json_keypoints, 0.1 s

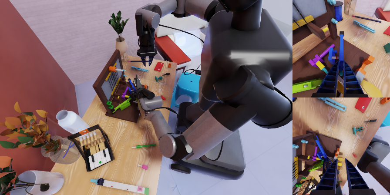R 363 -178 234, -1 3 -100, -95 -32 0, 21. L 420 -51 83, 50 -65 -58, -79 -62 1, 12. Camera 220 458 796, 13 -55 -83, -97 -22 -1
{"right": {"points": [364.9, -181.5, 353.7, 382.8, -171.6, 233.7, 344.1, -184.8, 233.8]}, "left": {"points": [360.6, 26.8, 152.6, 407.8, -60.6, 83.5, 433.0, -40.9, 83.1]}}

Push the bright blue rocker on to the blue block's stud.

{"right": {"points": [365.1, -181.5, 353.9, 383.2, -171.6, 233.9, 344.0, -184.9, 234.1]}, "left": {"points": [363.2, 29.0, 152.1, 411.7, -57.2, 82.7, 434.3, -39.5, 82.5]}}
